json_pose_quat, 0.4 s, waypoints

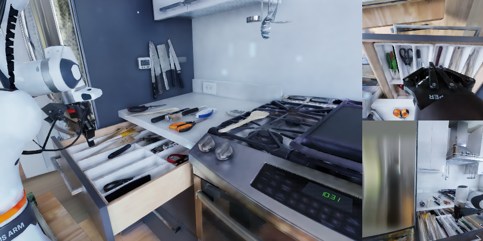R 280 235 6, 8 -2 -100, 6 100 -1, 0. Camera 50 -499 318, 66 67 -34, 70 -71 -6
{"arm": {"position": [0.280, 0.235, 0.006], "rotation": [0.040, 0.032, 0.999, -0.008], "gripper": 0.000}}

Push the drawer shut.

{"arm": {"position": [0.226, 0.281, 0.008], "rotation": [0.035, 0.035, 0.999, -0.003]}}
